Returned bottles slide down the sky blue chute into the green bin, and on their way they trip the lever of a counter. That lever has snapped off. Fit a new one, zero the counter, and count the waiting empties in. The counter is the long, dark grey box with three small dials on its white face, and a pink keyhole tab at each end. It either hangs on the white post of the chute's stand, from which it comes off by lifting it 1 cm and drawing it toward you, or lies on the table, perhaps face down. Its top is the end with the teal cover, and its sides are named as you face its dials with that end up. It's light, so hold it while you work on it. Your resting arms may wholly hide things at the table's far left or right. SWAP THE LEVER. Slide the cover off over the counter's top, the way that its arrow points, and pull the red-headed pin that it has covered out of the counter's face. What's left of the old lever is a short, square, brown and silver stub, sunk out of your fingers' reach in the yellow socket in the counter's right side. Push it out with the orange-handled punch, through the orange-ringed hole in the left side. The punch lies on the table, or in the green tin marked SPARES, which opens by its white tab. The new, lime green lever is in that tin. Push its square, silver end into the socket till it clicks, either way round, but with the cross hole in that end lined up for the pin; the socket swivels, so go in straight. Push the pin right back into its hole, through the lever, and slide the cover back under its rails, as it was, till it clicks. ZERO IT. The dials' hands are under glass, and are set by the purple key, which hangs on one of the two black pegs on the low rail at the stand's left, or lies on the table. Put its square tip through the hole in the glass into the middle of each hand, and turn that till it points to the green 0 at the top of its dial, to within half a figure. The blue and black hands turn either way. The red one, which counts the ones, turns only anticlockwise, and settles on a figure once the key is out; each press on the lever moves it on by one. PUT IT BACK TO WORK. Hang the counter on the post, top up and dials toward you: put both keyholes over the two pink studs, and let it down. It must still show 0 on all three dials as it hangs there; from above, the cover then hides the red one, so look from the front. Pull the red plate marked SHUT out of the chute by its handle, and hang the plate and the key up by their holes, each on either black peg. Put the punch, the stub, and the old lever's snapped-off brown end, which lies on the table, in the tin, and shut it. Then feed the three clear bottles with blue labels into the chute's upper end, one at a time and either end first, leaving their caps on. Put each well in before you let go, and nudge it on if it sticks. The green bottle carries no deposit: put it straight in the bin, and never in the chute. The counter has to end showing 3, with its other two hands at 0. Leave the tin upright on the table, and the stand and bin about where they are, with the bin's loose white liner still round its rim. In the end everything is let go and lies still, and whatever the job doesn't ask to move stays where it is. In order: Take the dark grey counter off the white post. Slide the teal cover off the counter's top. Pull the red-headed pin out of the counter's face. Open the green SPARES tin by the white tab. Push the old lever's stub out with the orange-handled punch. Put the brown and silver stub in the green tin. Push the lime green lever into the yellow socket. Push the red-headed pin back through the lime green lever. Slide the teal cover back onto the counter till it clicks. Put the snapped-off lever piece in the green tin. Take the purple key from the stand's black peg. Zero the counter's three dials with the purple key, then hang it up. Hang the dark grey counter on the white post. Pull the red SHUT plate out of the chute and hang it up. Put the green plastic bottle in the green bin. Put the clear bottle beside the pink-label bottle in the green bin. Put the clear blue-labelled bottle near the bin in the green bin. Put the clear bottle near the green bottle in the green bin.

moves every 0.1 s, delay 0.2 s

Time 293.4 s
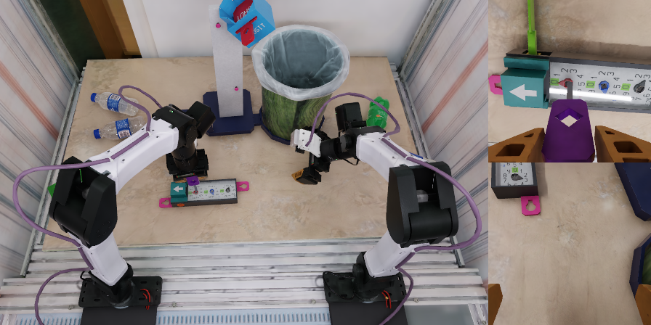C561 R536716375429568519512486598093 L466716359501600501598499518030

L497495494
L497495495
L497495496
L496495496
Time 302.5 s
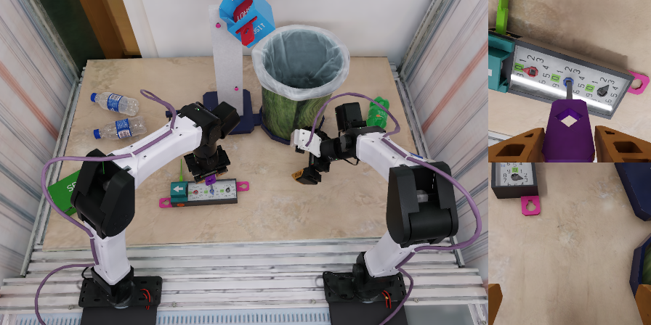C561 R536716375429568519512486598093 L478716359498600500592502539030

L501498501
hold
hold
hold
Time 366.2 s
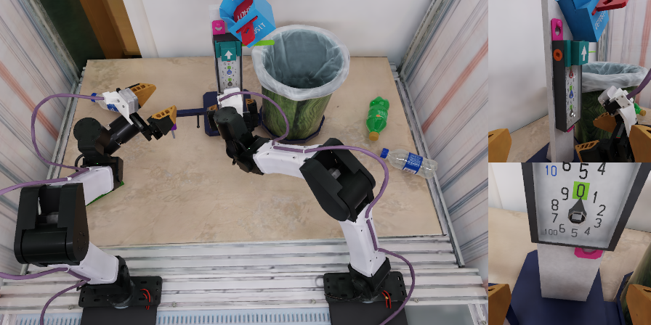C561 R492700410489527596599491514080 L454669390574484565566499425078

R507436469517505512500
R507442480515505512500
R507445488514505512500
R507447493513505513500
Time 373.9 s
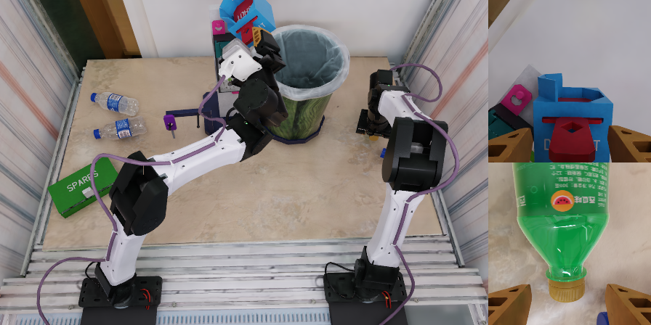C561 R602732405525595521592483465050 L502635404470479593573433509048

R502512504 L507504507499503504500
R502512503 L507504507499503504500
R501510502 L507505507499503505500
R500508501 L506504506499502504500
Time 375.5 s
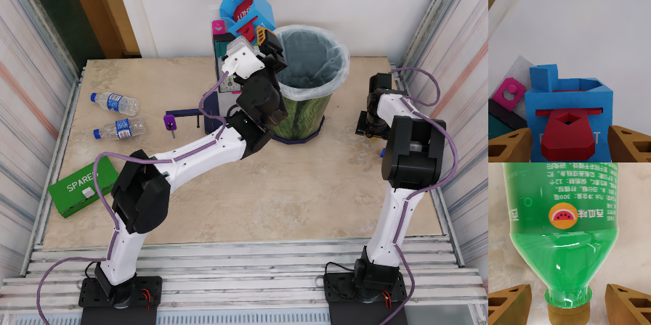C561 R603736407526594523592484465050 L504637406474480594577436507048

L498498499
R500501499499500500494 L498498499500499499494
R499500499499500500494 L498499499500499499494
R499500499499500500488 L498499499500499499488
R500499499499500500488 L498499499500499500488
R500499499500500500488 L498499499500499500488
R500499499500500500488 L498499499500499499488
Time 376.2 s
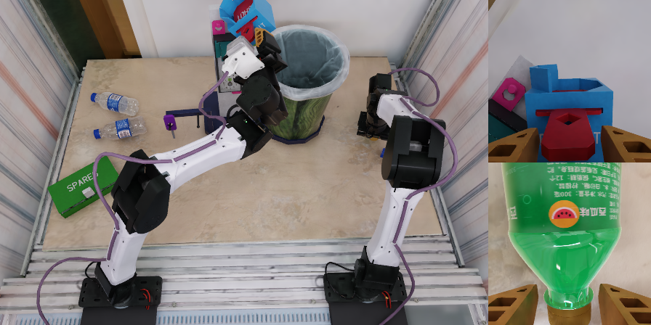C561 R603736407526594522592483465038 L504637406474480594577436507036

R500499499500500500488 L498499499500499499488
R500499499500500500488 L498499499500499499494
R500499499500500500494 L498499499500499499494
R500499500500500500494 L498499499500499499494
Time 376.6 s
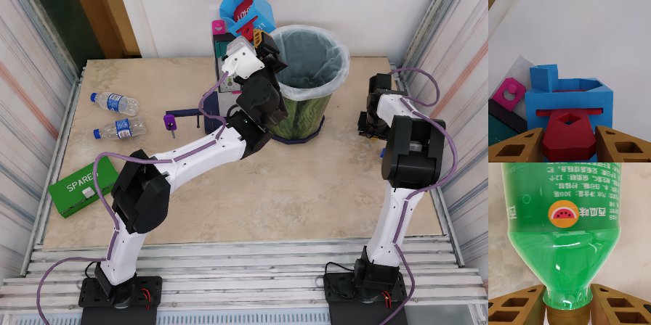C561 R603736407526594522592483465028 L504637406474480594577436507030

R500499499500500500494 L498499499500499499504
R500499500500500500504 L499499499
L498499499
L498499499
L499499499
L499498499
hold
L499498499
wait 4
R500493500 L500499495
R500486500 L501500491
R500480501 L501500486
R500474501 L499500484
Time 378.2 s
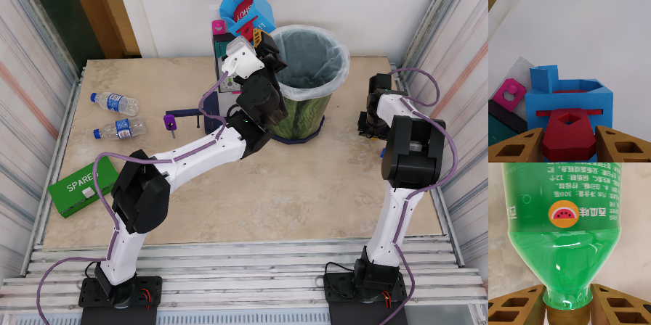C561 R603736406526594522592483465028 L504637406474480594576436507030

R500468503 L499500481
R501465505 L498500482
R501467507504500499500 L498499486
R501467507505500499500 L498499487
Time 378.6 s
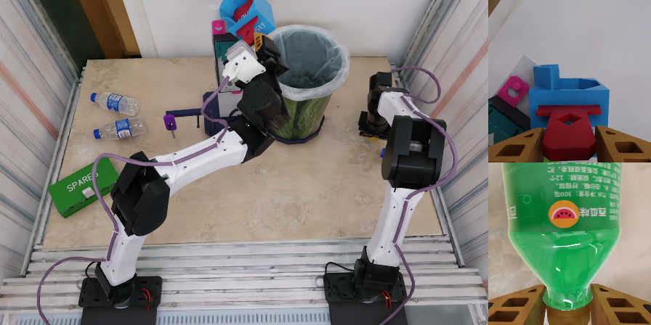C561 R602734405525595519592482465028 L504637403473480594575434508030

R501467506505500499500 L498499488
R501466507506500499500 L498499487
R501466508506500499500 L498499489
R501469508507500499500 L498499488
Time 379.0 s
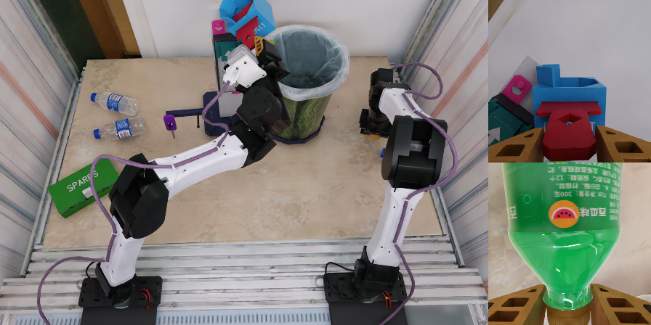C561 R602732405525595517592482466028 L504637400472480594575434508030

R501472508507500499500 L498499488
R501474508507500499500 L498499486
R501476508506500499500 L498499489
R501476508506500499500 L497499491
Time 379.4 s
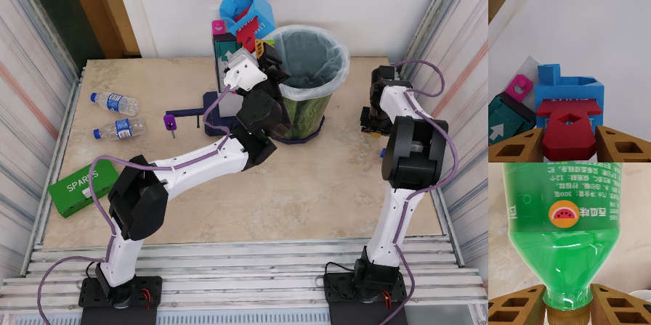C561 R602730405525595517592482466028 L505637398472480594575434508030

R501478508506500499500 L497499494
R501484506505500499500 L497499495
R500493503 L497499495
L497499495
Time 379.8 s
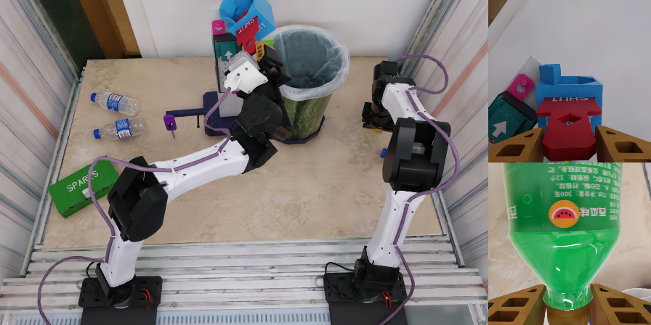C561 R603724406525594521592483465028 L505637396472480594575434508030

R500504500 L497499496
R500504500 L498499498
R500504500
R500504500
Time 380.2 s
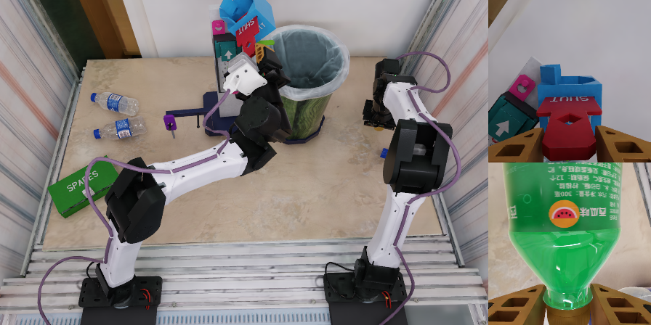C561 R603723407526594523592483465028 L505637395473480594576435508030

R500504500
R500504500
R500503500
R500503500
R500503500
R503487503500492496500 L499498491501500499500
R506470505501484492500 L499497481
R509445509503477487500 L499496474
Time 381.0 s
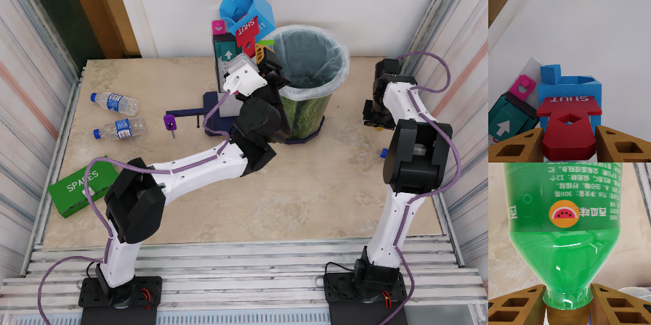C561 R603723407526594523592483465028 L505637394473479594576436508030

R511424510506473483500 L499496471
R510407507508471479500 L502497473500499500500
R508401503509470477500 L504500476500500501500
R502406498506469475500 L519498483500506509500
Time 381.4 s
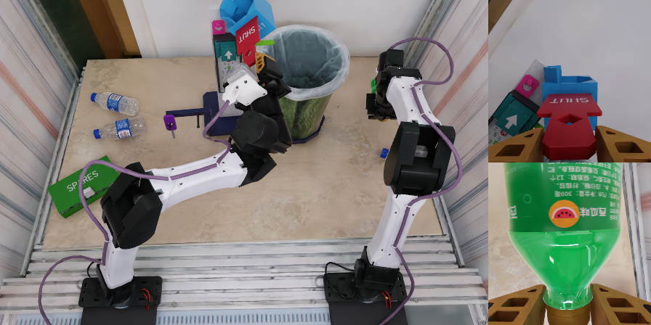C561 R603711410528591531596476485028 L504636387473479594576435508030

R499414495504470474500 L536497489500512518500
R493422492501470473500 L555493492500520526500
R487426491501470473500 L570490494500527533500
R483429489500470472500 L574490493499533535500
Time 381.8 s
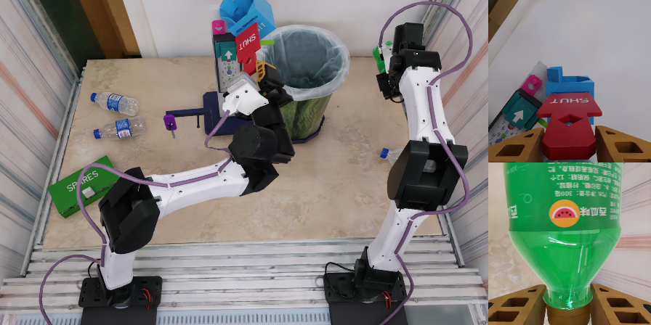C561 R604684412534581548590457510028 L506635381475480595577437507030

R482431487500470472500 L572490490498536532500
R480435486500471472500 L560498487493537528500
R479439486499472472500 L551505484489538526500
R477446485498472471500 L538518482483537525500
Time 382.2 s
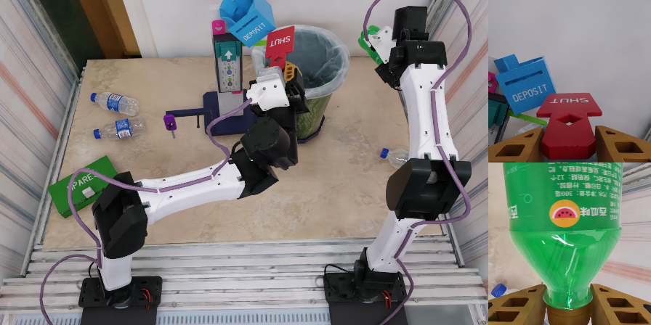C561 R598665410535573559570438535028 L520632380502479598592463490030

R476450486498473471500 L529527480479535524500
R475457485497473471500 L514539480474531522500
R474458485497473472500 L502546482471527520500
R474462486497474472500 L484557483465521519500
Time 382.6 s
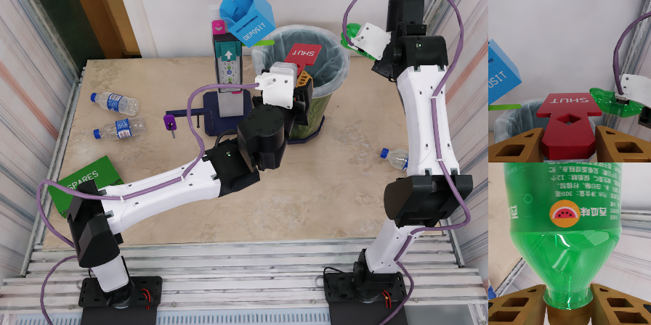C561 R589652408533566568538425554028 L526633374534496594592481466030

R473465486497474472500 L472564482461517518500
R473471487496475473500 L461568481459511516500
R473475488496476474500 L454570482458505515500
R477481491497480479500 L449571485458499514500
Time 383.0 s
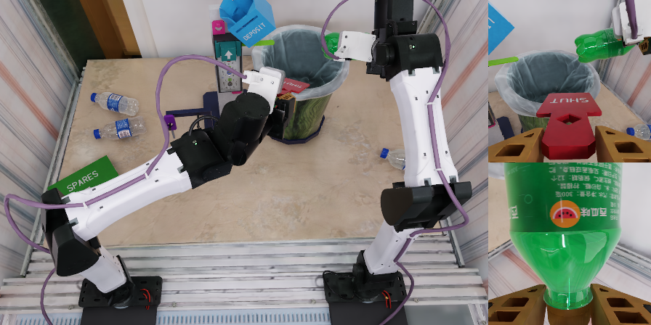C561 R579644405528562573501424564028 L518646371546529584589487456030

R480489495497484483500 L447572489458494514500
R484501506497489487500 L446573495459489514500
R485510517497492490500 L446570499461486513500
R486521528497494493500 L452568510464483510500
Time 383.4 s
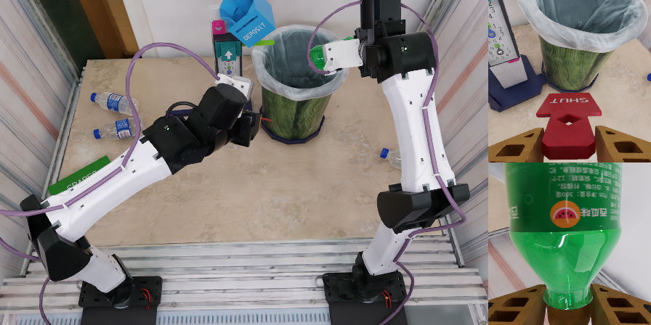C561 R571641403522561576473429565028 L500664370536562569592486464030

R485528537497496495500 L459571520466482509500
R484528541500496496500 L464573527469482509500
R482525543502496497500 L467572529471482509500
R481522544504495497500 L472563525476484507500
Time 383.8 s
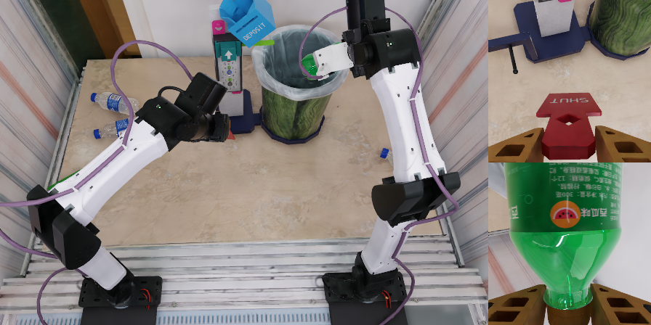C561 R567648408522565573464436568028 L482681376516583553598490486030

R481524546504496497500 L475555522479486506500
R482525547504496497500 L483544518483489504500
R483523547505496497500 L489535519486492503500
R484520546507496497500 L495528517488495501500
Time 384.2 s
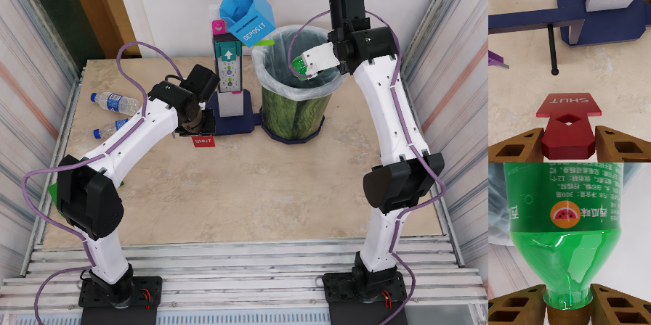C561 R562657419521566572458439568028 L471698387501592538600498503030

R485518545508496496500 L498524514490496500500
R485520543507497496500 L500521506490498500500
R485524542505497495500 L501519499490499500500
R486530535502497494500 L502518498492499500500
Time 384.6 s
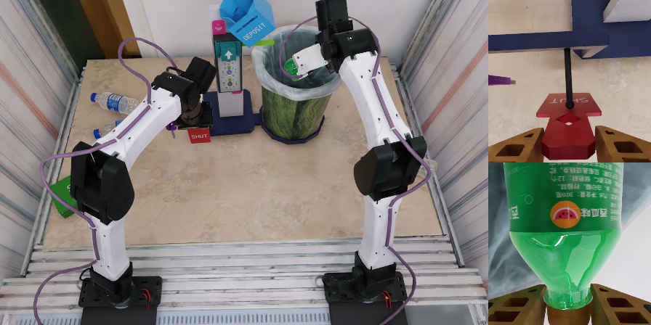C561 R558667430520566573453441566028 L468702394498594535600499508030

R487534528499497493500 L502517498492499500500
R489537520497498494500 L502517498492499500500
R491539516496498495500 L502517498492499500500
R494542513495499497500 L501516498493499500500
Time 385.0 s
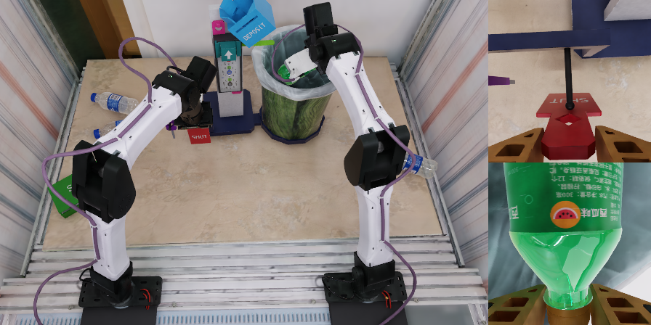C561 R555679438521568571448447566028 L468703394498594534600499508030

R496545512494499498500 L500512497495499500500
R496551510493499499500 L499505497497499500500
R497556509491498500500 L500500498
R497552507492498501500
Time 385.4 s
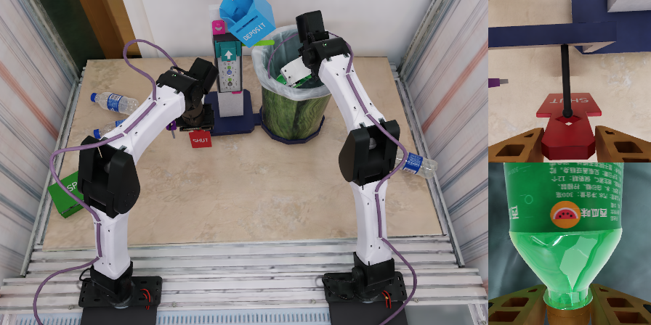C561 R553689440522572566445453569028 L469707394498596529600500508030

R496546507493498501500
R496534505496498502500
R497524505
R497518505
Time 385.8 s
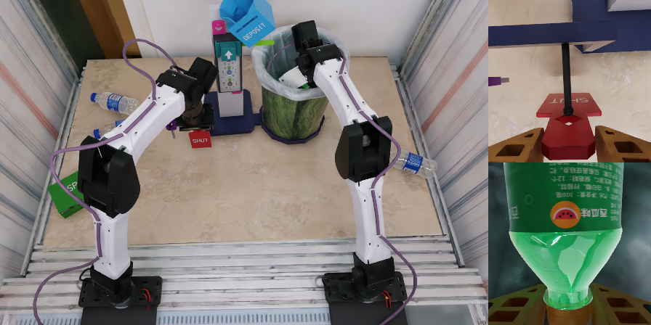C561 R552700440521576561444459572028 L469706394497596529600500508030

R498514505
R499513505
R499514505
R499513504
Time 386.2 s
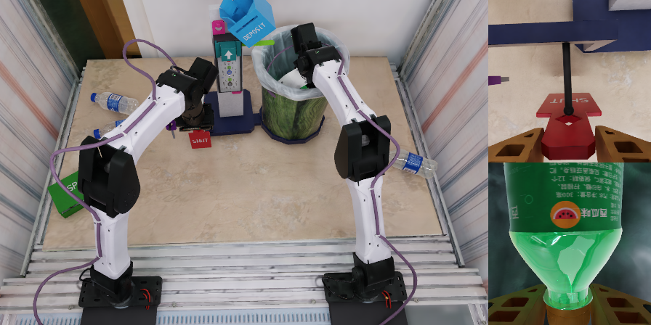C561 R552702441521577560444459572028 L469706394497596529600500509030

R500511503
R500509501
R501504500
hold
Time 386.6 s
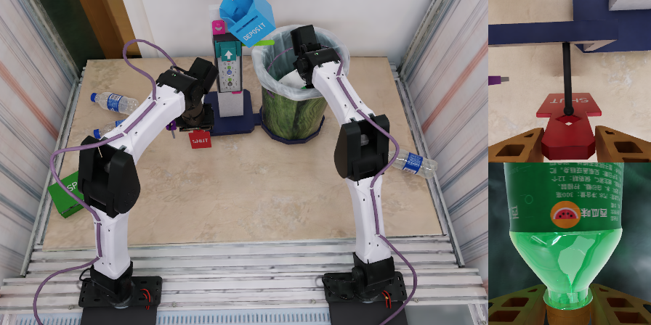C561 R552705442520577561444458571028 L469706394497596528600500509030

hold
hold
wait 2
R500499500500500499519 L500501502501499500500
R500499500500500499520 L500502503
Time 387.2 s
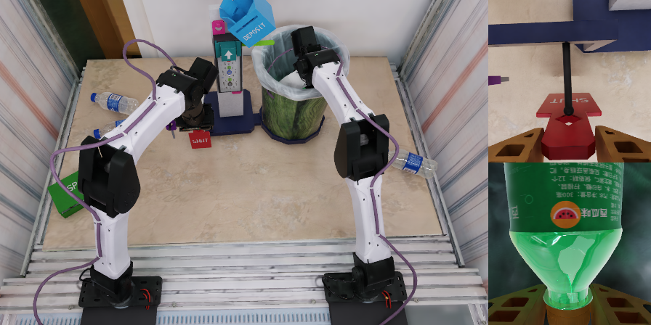C561 R552706442520577560444459572028 L469706394497596528600500509030

R499499500500500500514 L500502505
L499502506
L499501507
L499499509
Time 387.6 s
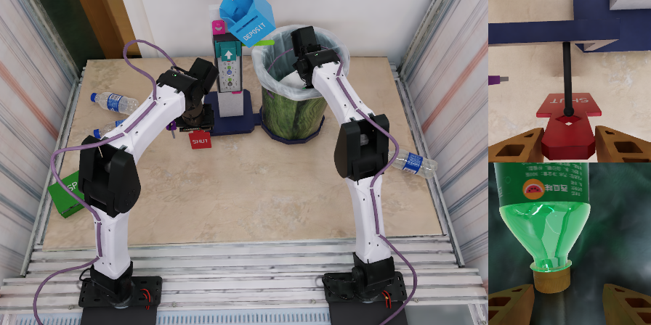C561 R552706442520577560444459572046 L469707394497596528600500509030

L498497510
L498498510
L498500511
L498501512
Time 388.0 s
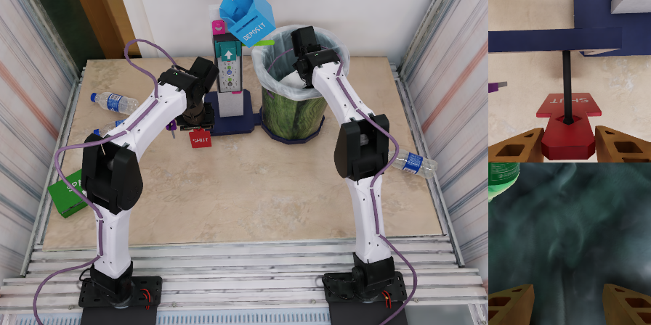C561 R552706442520577560444459572046 L468708396497596528599500510030

L499501512
L499501509
L499500508
L499500509
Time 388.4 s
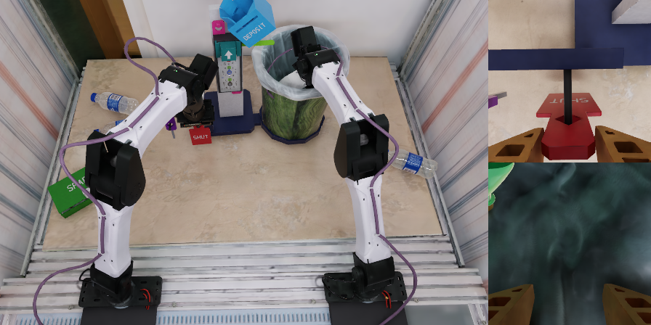C561 R552706442520577560444459571046 L468709399497596528599500512030

L499500510
L498501508
L499500505
L499499503
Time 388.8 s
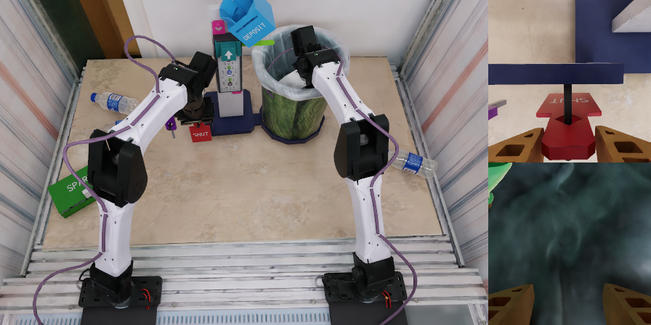C561 R552705442520577561444458571046 L468709401497596529599500512030

L500499503
L499499503
L500499503
L499499502
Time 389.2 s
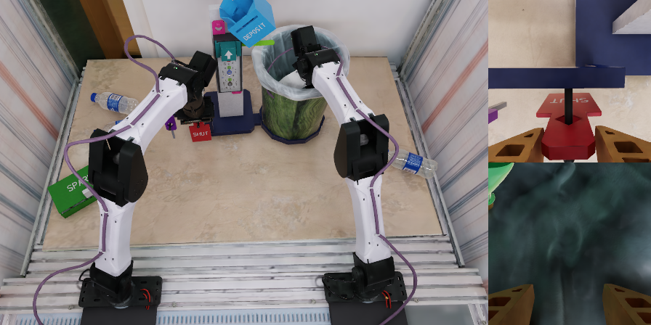C561 R552706442520577560444459572046 L468709402497596529599500512030

hold
hold
hold
R500485499503501499500 L500499500501499500519
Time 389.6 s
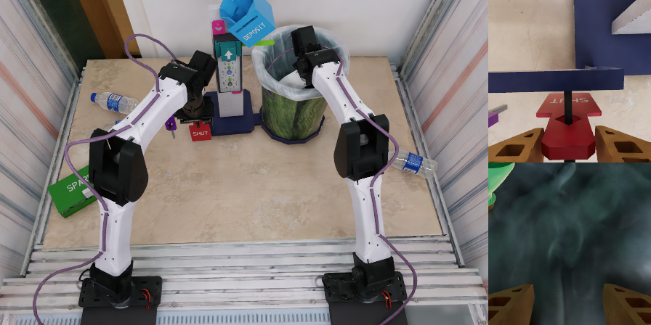C561 R552706442520577560444459572046 L468709402497596529599500510030

R500470499506501499500 L500499500501499500519
R501452498510502499500 L498488493499499501513
R503436497513503499500 L496477486497499502500
R506421495517504499500 L496467490499497500500
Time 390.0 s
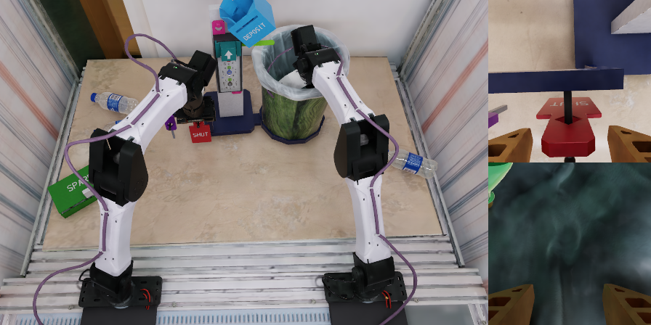C561 R552705442520577561444458571046 L468709402497596529600500510048

R509407492520504500500 L495465494502495499500
R513402488521505503500 L482474498502485496500
R516405485520506505500 L468482500502475495500
R518417474515507506500 L452486503503466493500
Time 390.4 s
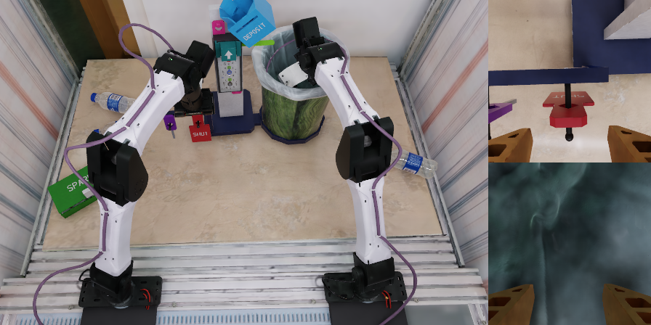C561 R552693442520572567444452568046 L468701402498595530599499511048

R518428464510507506500 L445485505506461492500
R521436455507508506500 L443488504507459491500
R522441450505508506500 L444491504508459492500
R525453450502508506500 L445495509510459492500
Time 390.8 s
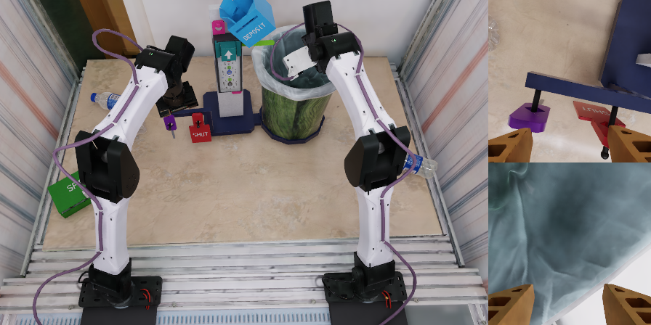C561 R554673436518565574449442563046 L453701404493596528592495540048

R527464452500509506500 L446500511510459492500
R538483451496510507507 L445504511511458493500
R545496448492511508507 L445506510511458494500
R555507446489513510511 L446508508512458494500
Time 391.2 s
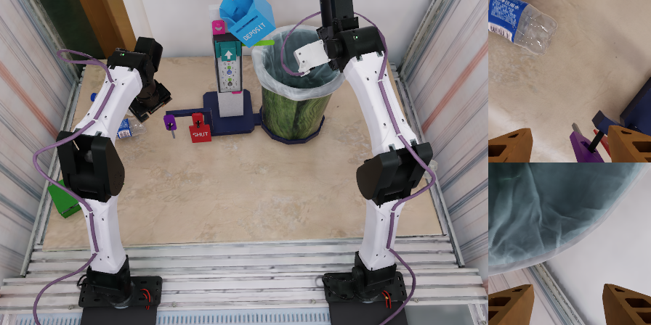C561 R560659424519564574456438565048 L435704405489596525568489572048

R559512445489515511507 L445509508512458495500
R558524446487517512511 L444511506513458496500
R554534448485518512508 L443511505513458496500
R547543454484519512512 L443513502512458497500
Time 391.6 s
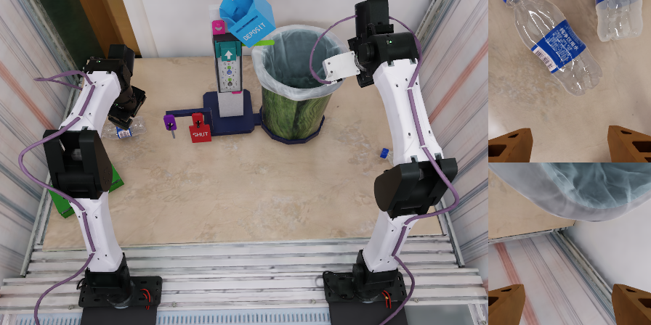C561 R579664410525575562471445578061 L417711406485596523534483593048

R543550458483521512508 L443513500512459497500
R540555462483523511509 L449513499511465499500
R538559466484524510506 L455514497509471500500
R536568470482525509505 L469514500507480502500
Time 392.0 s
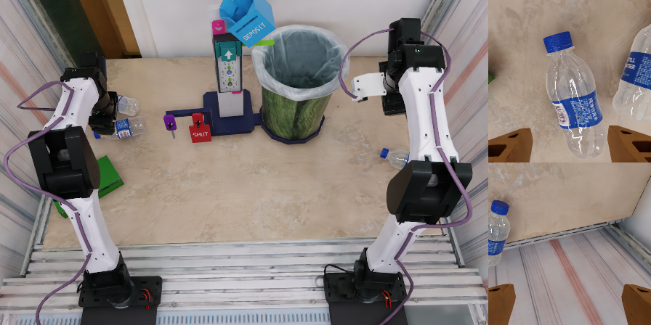C561 R597678399528587541494460591075 L400717405481596523495476597048

R534576473480525508500 L479515503506486503500
R530576476481524507500 L489513504504491503500
R527572475483523505500 L493511503502494503500
R522559478486519502500 L494509501501495503500
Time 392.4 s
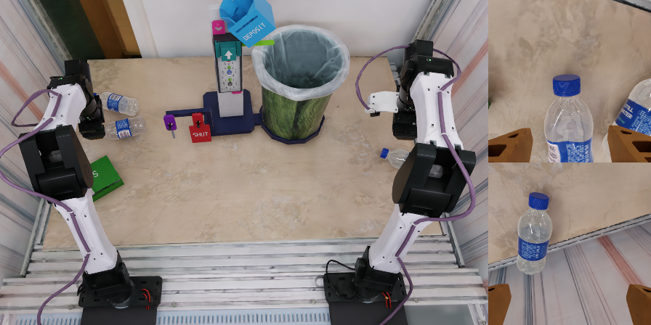C561 R609698391528595517519478595080 L391720405479595524477471593048

R519551482489516501500 L494508499500496503500
R514538487493512499500 L495508499500496503500
R511530488495508498500 L495508499500496503500
R508518489497505498500 L495508498500497503500
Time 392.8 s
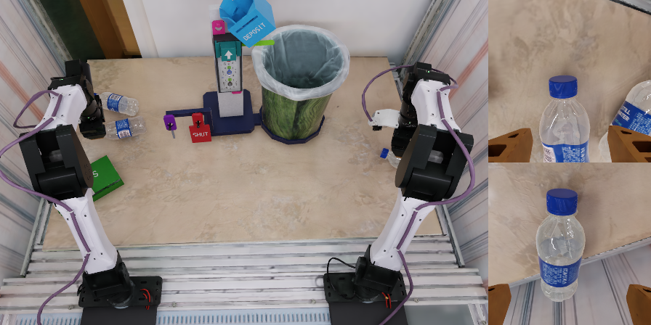C561 R616717387524597498537493593080 L390721405478594525475470592048

R507511491498503497500 L497506498
R506507491498503497500 L498503499
R505506490497503498500
R504506489497502498500
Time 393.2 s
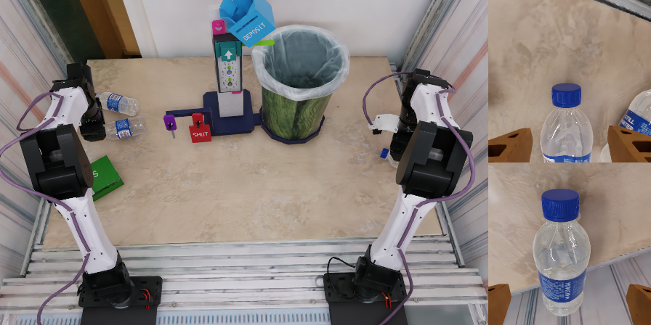C561 R617722387523597496540494591080 L389723405475594524474469591048

R504506489497502498500
R504504490497502498500
R503500495
R502498498
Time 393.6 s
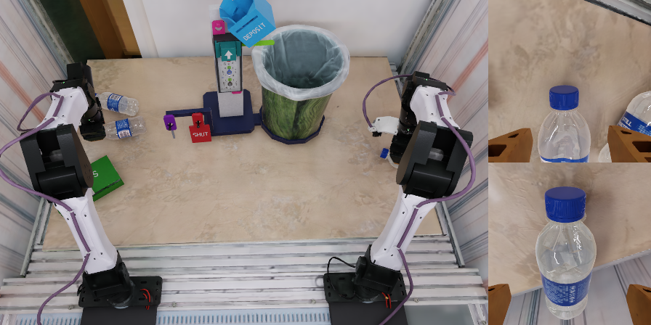C561 R617724385524597494541495591080 L389723405474593525473469591048

R501498499
hold
hold
hold
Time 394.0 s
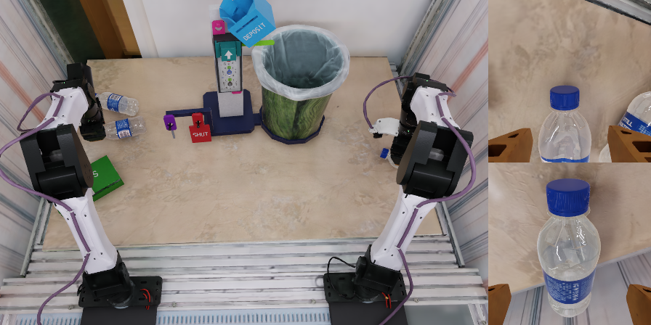C561 R618724384525597493542495591080 L389723405475593525473469591048

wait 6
L500504501500501499500
L498509502500502498500
L497514504500504498500
L495517506501505498500
L494520508501505497500
L494520508501506497500
